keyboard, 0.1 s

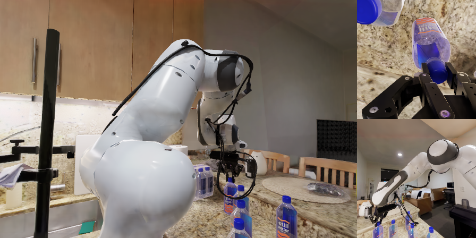R 276 278 924, 14 97 19, -79 -1 61, 30. Camera 452, 0 -4 100, 100 -1 0

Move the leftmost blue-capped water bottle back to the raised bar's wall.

> f2 x30
